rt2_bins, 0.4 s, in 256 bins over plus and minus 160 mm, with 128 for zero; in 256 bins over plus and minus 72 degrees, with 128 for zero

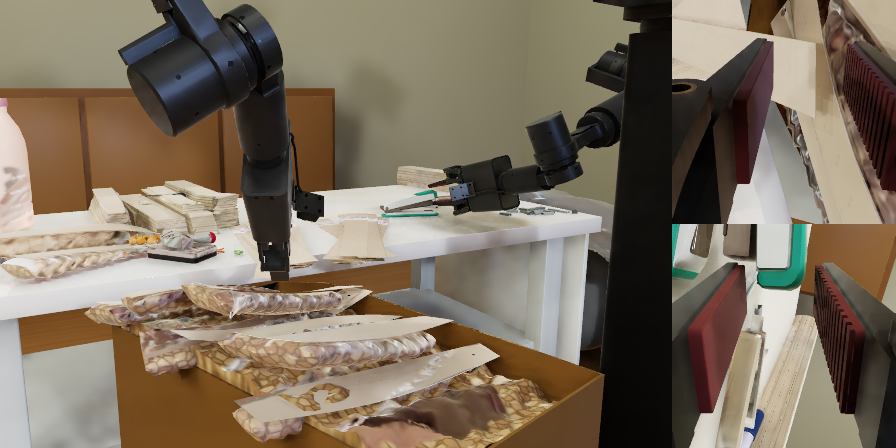R 505 -188 47, 94 -27 -23, 26 9 96, 29. L 279 392 51, 56 -48 -68, -51 45 -73, 31. Camera -352 856 257, 73 -65 -20, -66 -75 0

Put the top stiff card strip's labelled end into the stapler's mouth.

0 123 120 135 131 131 128 139 138 117 118 130 130 129 169
